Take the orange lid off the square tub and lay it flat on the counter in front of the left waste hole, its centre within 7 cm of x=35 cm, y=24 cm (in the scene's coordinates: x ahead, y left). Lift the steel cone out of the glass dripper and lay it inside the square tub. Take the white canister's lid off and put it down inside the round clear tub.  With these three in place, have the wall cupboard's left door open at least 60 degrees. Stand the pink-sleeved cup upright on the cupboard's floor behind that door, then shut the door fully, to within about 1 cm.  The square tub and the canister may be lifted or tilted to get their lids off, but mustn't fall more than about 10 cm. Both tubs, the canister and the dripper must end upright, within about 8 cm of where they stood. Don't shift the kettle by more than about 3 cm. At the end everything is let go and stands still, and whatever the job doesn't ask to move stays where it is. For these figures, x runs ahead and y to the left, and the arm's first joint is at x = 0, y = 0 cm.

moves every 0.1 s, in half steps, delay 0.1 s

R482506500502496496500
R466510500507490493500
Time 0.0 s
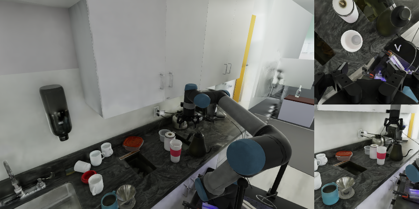C521 R553632480499600502600501499085

R436520501511482487500
R409528501516474482500
R375540501523466476488
R347550500527458471488
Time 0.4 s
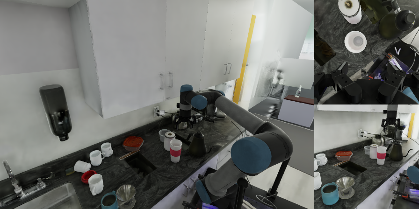C521 R545634480505600507600495507085

R323556500532452465488
R307560498534448461490
R295562497536446460483
R291564496538444460487
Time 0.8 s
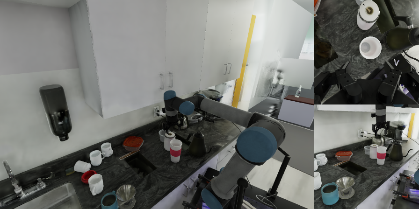C521 R524641481516596522594478525073

R287564496538444460487
R287564496538442460487
R285564498538442460483
R285564498538442460487
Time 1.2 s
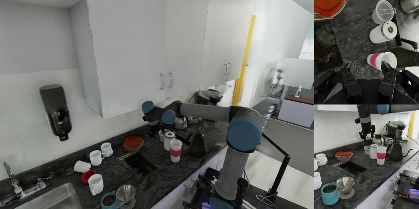C521 R499648481524588542581458541060

R285564498538442460487
R287566498538442460487
R289568498539442458483
R291570500539442458487
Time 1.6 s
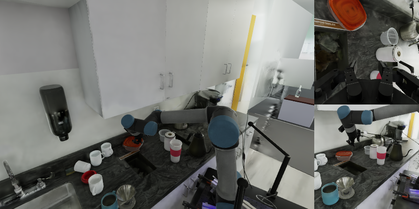C521 R473655481525575561562439550047

R305580516539444456487
R320590530537446454487
R358606554535452453500
R390616573533458453500
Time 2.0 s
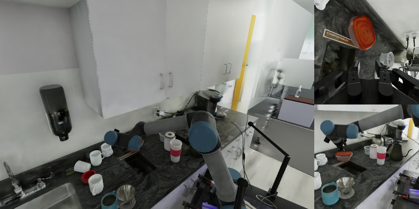C521 R450664483521560577537422550034

R433618585528466459493
R464616593524474462493
R489600585519482470493
R504588575515486475490
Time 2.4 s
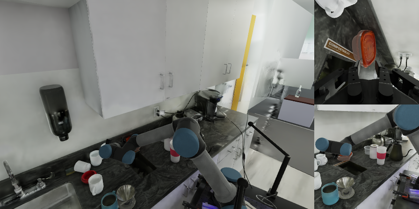C521 R442677494519547586517412544030

R509564553510492483500
R511544533505496488500
R508528519503498492500
R507518509
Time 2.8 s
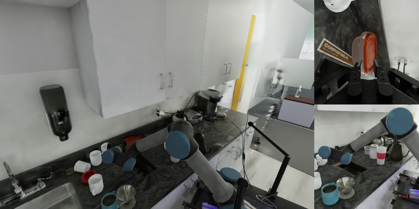C521 R442684499518543589510410541025

R506512505
R506510503
R504508502
R504506500
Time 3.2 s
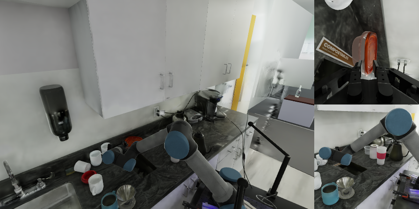C521 R443685500519542589509409541025

hold
hold
hold
hold
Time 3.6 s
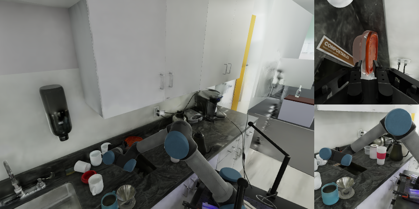C521 R443686500519542589508409541025

hold
R503506514
R505516531
R507522545
R510528557
R510526557
R510520555
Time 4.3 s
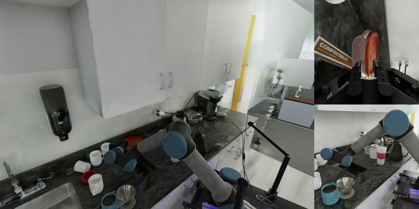C521 R444688506519542589509409541025

R511514549
R509508545
R508504541
R506500539
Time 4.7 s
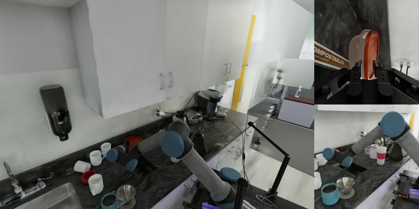C521 R445690511519542589508409541025

R505488533
R503476530
R503462524500500502490
R502452522500500502490
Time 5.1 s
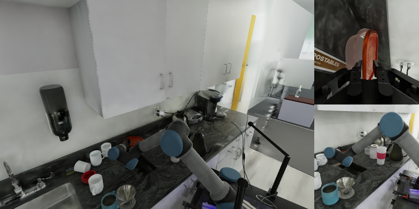C521 R446689515519542589508409541025

R500438518500500502476
R500428516500500502476
R497414506500500502482
R496402498500500502486
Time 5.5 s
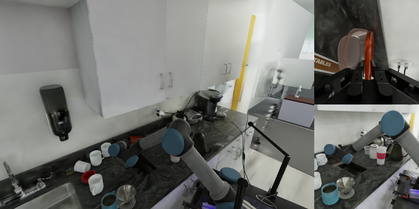C521 R447683517519542588508409542010

R495400489500500502490
R493402485502500502491
R493424487502498502491
R495444489
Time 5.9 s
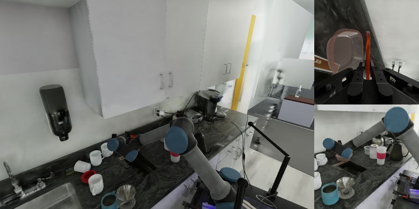C521 R446673516520542588508409542009

R497462494
R496474496
R496480498
R496484498
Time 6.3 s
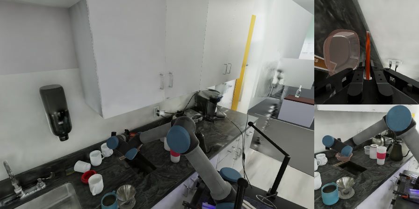C521 R446670516519542589508409541009

R496486498
R498490498
R498494500
hold
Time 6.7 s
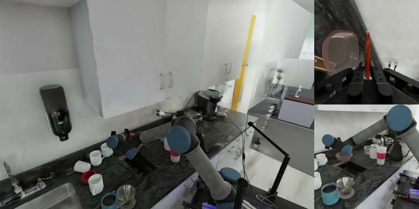C521 R446668515518542589509409541009

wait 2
R502504500
R502504500
R502504500
R502504500
R502504500
R502504500
R498498482
R494492463
R495484429
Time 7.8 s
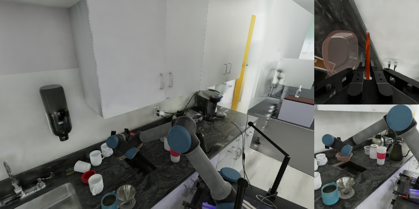C521 R446668515519542589509409541009

R496476399500498500491
R520476363500492500491
R543476338500486500491
R580486327500478500491
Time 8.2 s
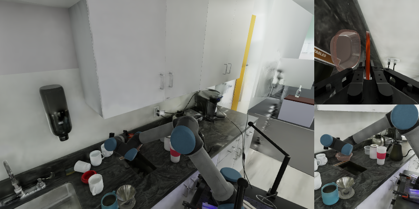C521 R446666502517542589508409541009

R611496325500472500491
R633506327500470500491
R648514330500468500491
R654524333500466500491
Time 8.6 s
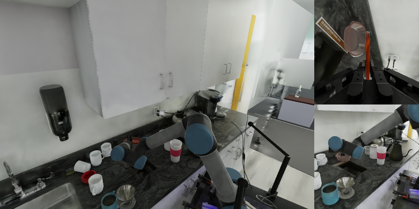C521 R459665481507542591503409542009

R658530335500466502491
R660540338500466502491
R659546340500468502491
R659552342500468500491
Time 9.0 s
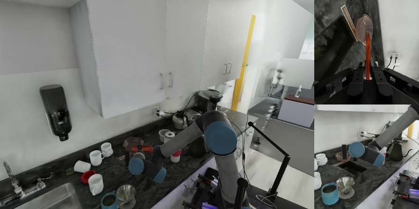C521 R478669461495542591497409542009

R659556344500470500491
R654558349500470500491
R648560357500472500491
R625566378500478500491
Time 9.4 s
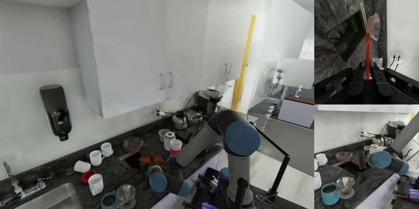C521 R497676442483542589492409541009

R603574398500482500491
R574572425500488500491
R552570447500494502491
R532552467
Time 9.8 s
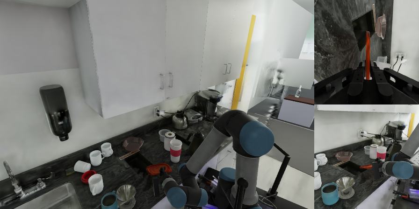C521 R509685431477542588489409540009

R518536480
R509520489500500500522
R505510494500500500522
R502506496500500500522
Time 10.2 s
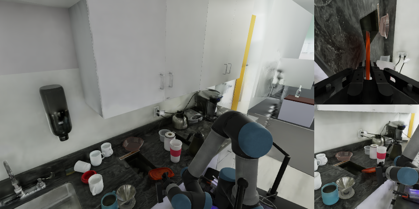C521 R511689429477542588490409540009

R500504498500498500522
R500504498500498500516
hold
hold
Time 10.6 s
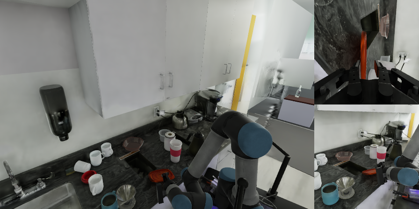C521 R511689428476542588490409540031

hold
hold
hold
hold
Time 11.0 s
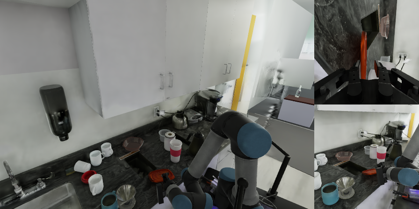C521 R511689428476542588489409540031

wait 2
R500514500492502497500
R502528498485502494500
R503544494475502493500
R501556492467500492500
